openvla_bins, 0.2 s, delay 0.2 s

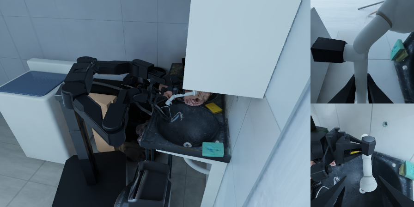R 47 -45 1093, 93 3 35, 28 55 -79, 49. L 165 -52 1120, 27 54 -80, 1 83 56, 18. Camera 826, 0 -83 -56

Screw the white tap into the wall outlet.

140 131 127 126 128 126 127 128 128 128 128 128 128 0
